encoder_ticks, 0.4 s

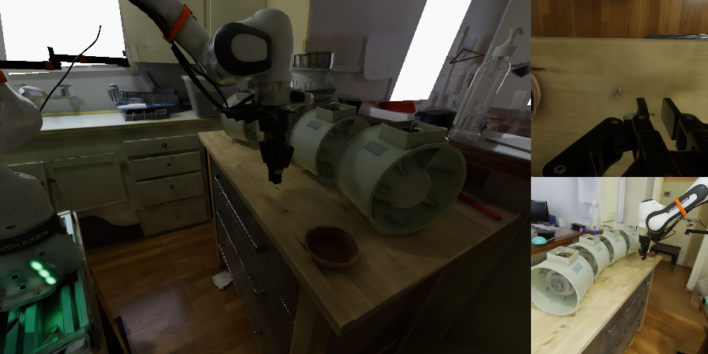R joints -30 4 6 -125 -15 129 0, 482 -255 75, -7 -17 -98, 26 95 -19, 21. Camera 141 -597 321, 60 66 -45, 75 -66 3
1709,2094,2114,625,1882,3519,2049,21

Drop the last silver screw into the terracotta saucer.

1668,2142,2091,692,1996,3500,2052,20
